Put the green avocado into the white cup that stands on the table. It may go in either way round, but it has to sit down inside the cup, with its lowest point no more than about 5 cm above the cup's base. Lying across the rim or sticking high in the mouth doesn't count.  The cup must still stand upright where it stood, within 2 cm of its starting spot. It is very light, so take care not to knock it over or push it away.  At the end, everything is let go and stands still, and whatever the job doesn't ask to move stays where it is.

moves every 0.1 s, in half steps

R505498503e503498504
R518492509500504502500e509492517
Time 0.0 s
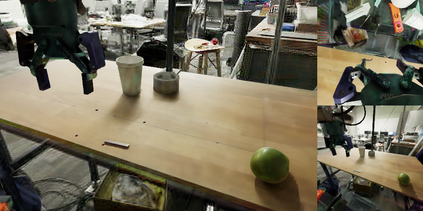C527 R459544337502600491403504526085e397435248

R538484520501510504500e521486539
R566474531499518508500e536476565
R597468544500526512500e555470594
R629466551498532514500e576468621
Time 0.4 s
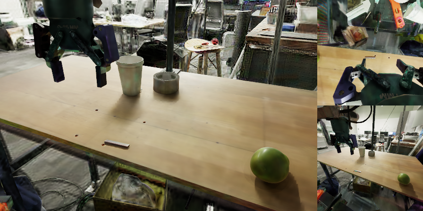C527 R466541341500600493406502533085e400433254

R655472550495534517500e596472642
R679480546493536519500e615480659
R702492540493538519500e631494668
R721506531491540518500e646512672
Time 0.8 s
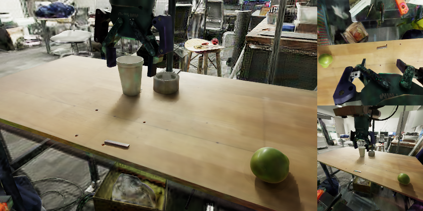C527 R487537346494600494412497548085e411430269

R733520518491540516500e657532668
R734534506490538514500e666554658
R732546492488536512500e667574645
R724556479488532510500e665590630
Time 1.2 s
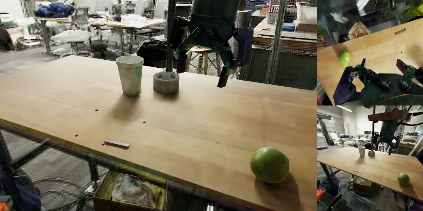C527 R523542344487599494427495568085e433436291

R712562471487528508500e658604613
R693566466489524506500e646612594
R670566464489520504500e633614576
R646562464489516504500e614610561
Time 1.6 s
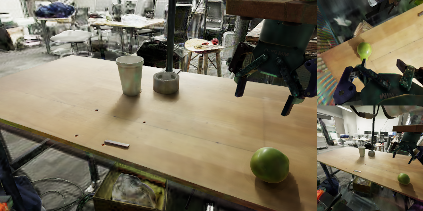C527 R550552337485598491437498577085e452448303

R618552469490512504500e597602546
R592540478492508503500e577586533
R563524489494504503500e555564523
R538510497e535544514
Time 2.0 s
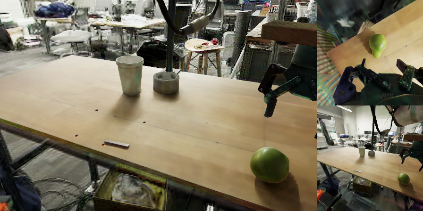C527 R562560333485598488441501580085e462458307

R521498502
R511492504
R507490503
R504490501
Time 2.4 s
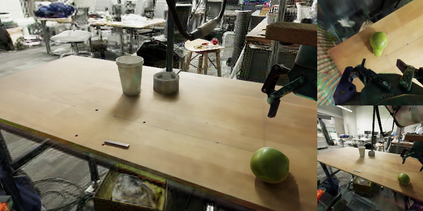C527 R564560334485598487441501580085e463460308

R504494499
R504498497
hold
hold
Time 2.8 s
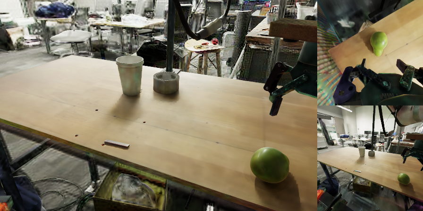C527 R564559333484598487440500580085e464461308

hold
hold
hold
hold
R500512502499500504500
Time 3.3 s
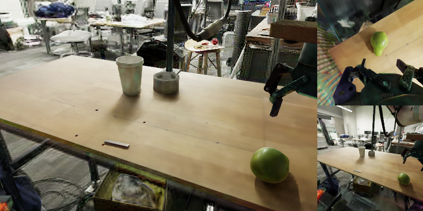C527 R564559333483598487440500580085e464462309

R503524504497500507500
R500546502492502514500
R500564500487502519500
R502554500488502514500
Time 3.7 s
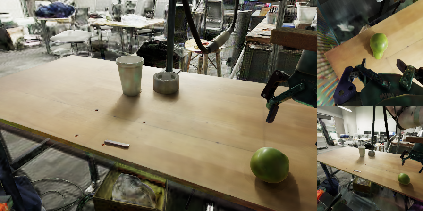C527 R563564333476596483441499580085e467466310

R504556499492502510500
R502548500495502505500
R498540498497504505500
R498526500
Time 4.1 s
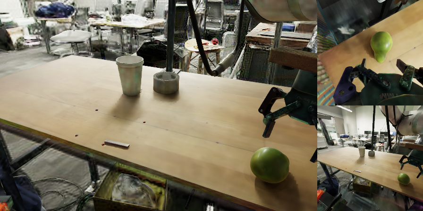C527 R562572332473594480440500580085e471473312

R496522501
R496518501
R496518503
R496518503
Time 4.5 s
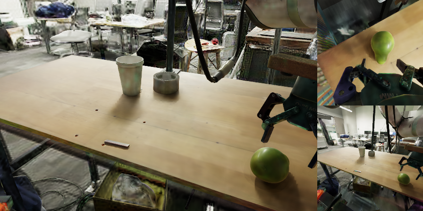C527 R562574331472594479440500580085e471474312

R494520501
R494522501
R494520501
R496520503
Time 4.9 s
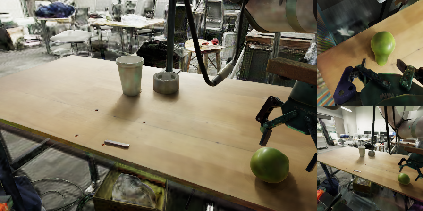C527 R561576331471593479441499580085e471475312

R499516504501502496460
R501514504501502496460
R501512504503502495460
R501510504503502495460
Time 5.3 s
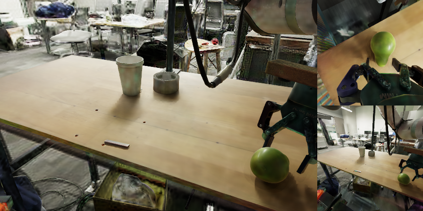C527 R561576331470593479441499580061e472475312

R501510504503502495460
R501510506503502495460
R499508504501502496460
R498502502502502498461
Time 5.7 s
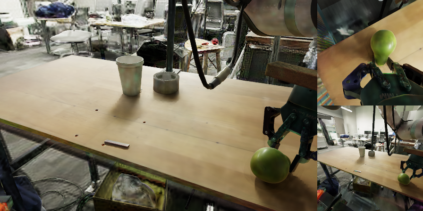C527 R561577331471594480441499580036e472475312

R496502501502502498464
R496502501500502498465
R496502501500502498465
R496502501
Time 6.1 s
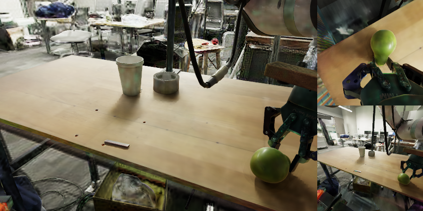C527 R561577331472594481442499581035e471473312

R496502501
R496502501
R496502501
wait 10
R496474501502500498490
R497448505503502495490
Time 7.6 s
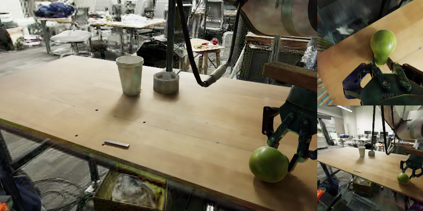C527 R561577332472594481442500581035e470472312

R487406519511504484490
R483366531518508473490
R466340549524510463490
R465368532520508472490
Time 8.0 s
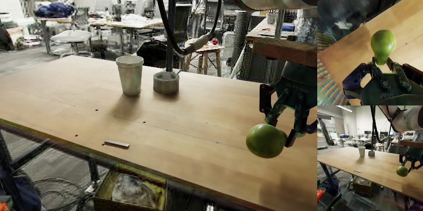C527 R560564339483598488444501583035e462461310

R449372533523510470490
R444386538524512465490
R439386547525514459490
R427384557527514455490
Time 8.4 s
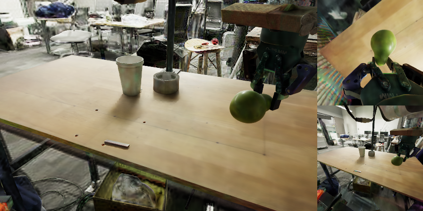C527 R553550348501600500449500586035e447446303

R418382563526514453490
R412388564528514452490
R409394562528514452490
R418408555527512457490
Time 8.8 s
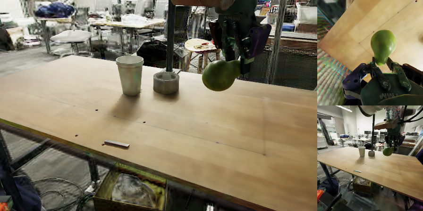C527 R541536362525596511455502589035e431435293

R427418547524512461490
R442428541520510466490
R450432539519512468490
R456434540519512466490
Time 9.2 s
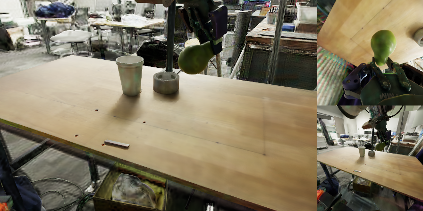C527 R529529372542589518459501591035e423432283

R461436541519512468490
R461438543517512467490
R464440541517514467490
R470440540516514465490
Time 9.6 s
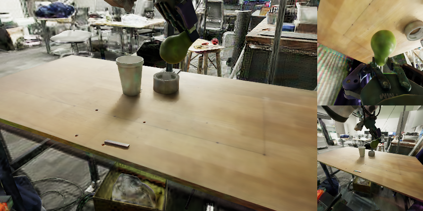C527 R518524381557579523462501592035e418431280

R473440541516514465490
R473440543516514465490
R477440541514516465490
R479440540512518461490
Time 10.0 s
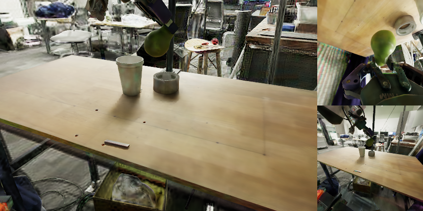C527 R507521391568568527464499593035e415430280

R479440544511520459490
R482438546511520459490
R479440554511520459490
R478442561511520459490
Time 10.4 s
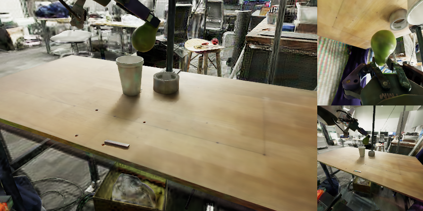C527 R497518398580554526469500595035e412430283

R479448567511518459490
R478456575511518459490
R480462581511518459490
R478466585512518461490
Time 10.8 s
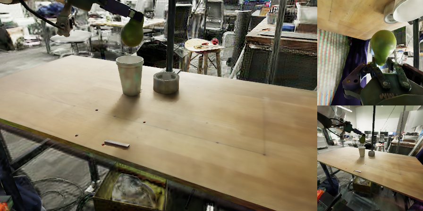C527 R487516406590537524474501596035e412431289

R479476589512516463490
R481484587511516468490
R488490581507516472490
R496490570506516479490
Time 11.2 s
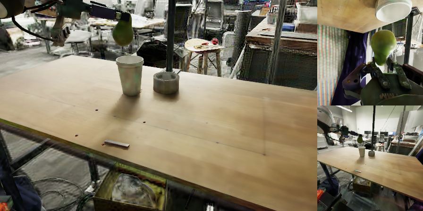C527 R477517415594523523476501597035e414434301

R513498553505514485490
R527502536504512489490
R536498522503512491490
R539494516503512491490
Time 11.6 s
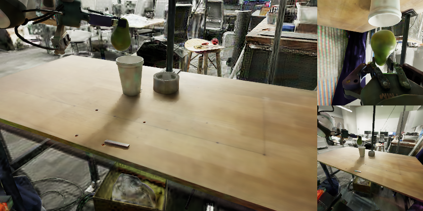C527 R475521419595521522477500597035e415437308

R539490512503512493490
R537490512503510493490
R537488512503510493490
R537488512503510493490
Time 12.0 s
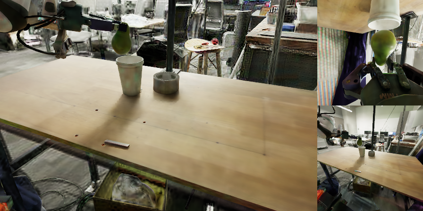C527 R475525419595521522478500597035e416438310

R537490512503510491490
R536488510503510491490
R536484510503510491490
R534478510501510494490
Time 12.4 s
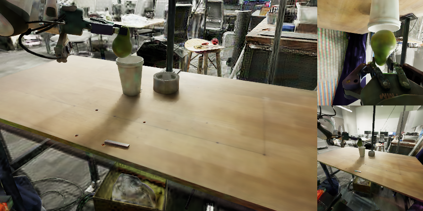C527 R476527420595521522478500597035e416439311

R534474510501510494490
R534470510503510493490
R534470510503510491490
R534470510503510491490
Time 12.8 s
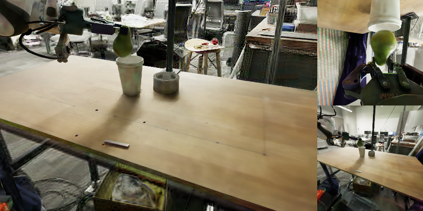C527 R476526419596519521479500598035e417439311

R530476511501508494490
R524486510499506496490
R514494508
R505498503
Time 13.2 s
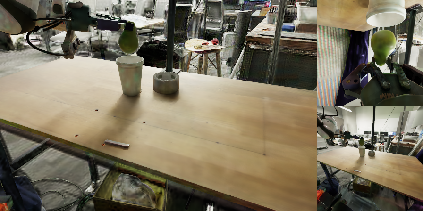C527 R480524421597517518482499598035e417440313

hold
R496500499
R495498497
R499498496
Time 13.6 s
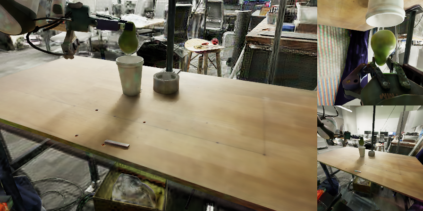C527 R480524421597517518482500598035e418441314

R501498496
R501498496
R501498496
R499498496
R499498496
R502512500
R504526501
R504544501
R504558501
R502564502
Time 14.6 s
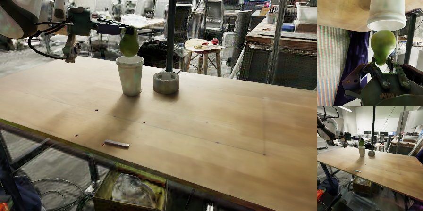C527 R481528421597518517482502598035e418442315

R501564504
R499556504
R499550504
R499542504
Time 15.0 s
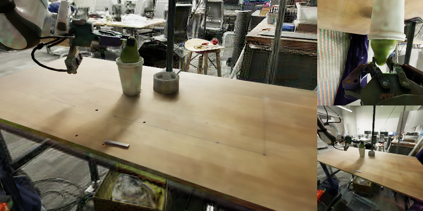C527 R481536421597518518482502598035e419444319

R499538506
R499536506
R499532508
R499526508
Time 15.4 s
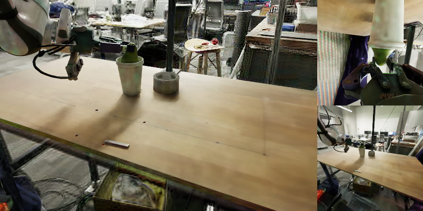C527 R481540420597518518482502598035e420446321

R500524510
R500522510
R501522508
R501522508
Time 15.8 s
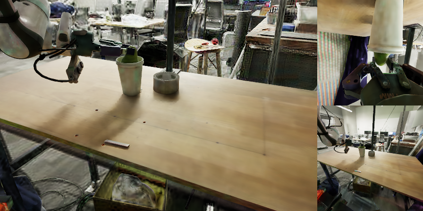C527 R480542420597518518481502598035e420447323

R501522508
R501520508
R501516508
R501514508
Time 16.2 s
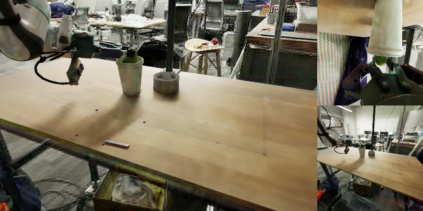C527 R480543421597518518481502598035e421447323

R501512508
R501510506
R501508506
R501506506
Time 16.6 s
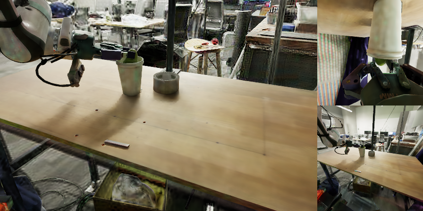C527 R481545421597517518482501598035e421448324

R499502504
hold
hold
hold
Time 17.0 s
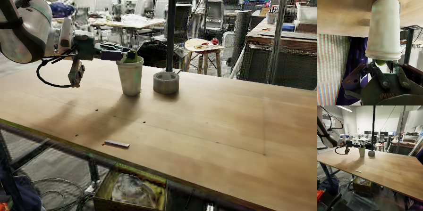C527 R481545422597517518482500598035e421449325

hold
hold
R500498498500500500515
R502498498500500500515
R500498498500500500515
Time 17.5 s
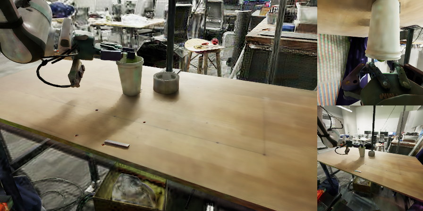C527 R481545422597517518482500598044e421449325

R500498498500500500510
hold
hold
hold
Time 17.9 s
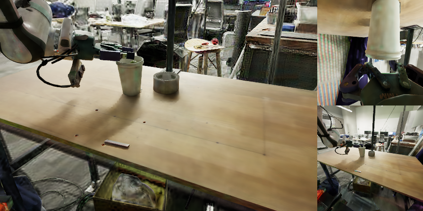C527 R481545422597517518482500598050e421449325

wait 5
R500488498
R500476498
R489454496500500500518
R476438492498500502518
R451422486496500503533
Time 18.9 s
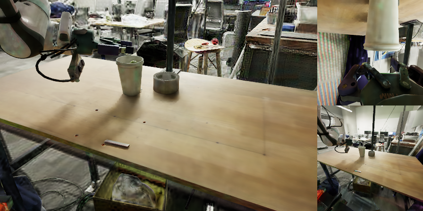C527 R480539423597516518482498598065e419447323

R427416478496500503525
R416418472494500503516
R413424468494500501508
R440450470
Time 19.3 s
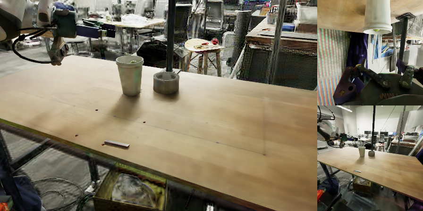C527 R470528422597517519482498598085e415442316

R469474475
R492494479494502501500
R503504483494502503500
R504506485494502503500
